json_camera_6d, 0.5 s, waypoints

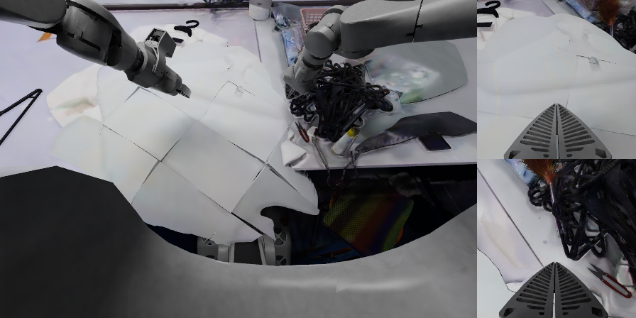R 202 -250 761, 0 10 100, 78 63 -6, 0. L -171 -217 647, 23 -1 97, 91 36 -22, 0. Base. Head 0 60. Camera 653, -1 -50 -87
{"right": {"position": [0.202, -0.250, 0.761], "rotation": [0.632, -0.771, 0.075, 0.775, 0.629, -0.063], "gripper": 0.000}, "left": {"position": [-0.171, -0.217, 0.647], "rotation": [0.345, -0.934, -0.090, 0.909, 0.357, -0.215], "gripper": 0.000}, "base": [0.000, 0.000, 0.000], "head": [0.000, 1.043]}

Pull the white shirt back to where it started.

{"right": {"position": [0.200, -0.258, 0.763], "rotation": [0.634, -0.770, 0.075, 0.773, 0.632, -0.052], "gripper": 0.000}, "left": {"position": [-0.171, -0.217, 0.647], "rotation": [0.344, -0.934, -0.095, 0.909, 0.357, -0.215], "gripper": 0.000}, "base": [0.000, 0.000, 0.000], "head": [0.000, 1.035]}
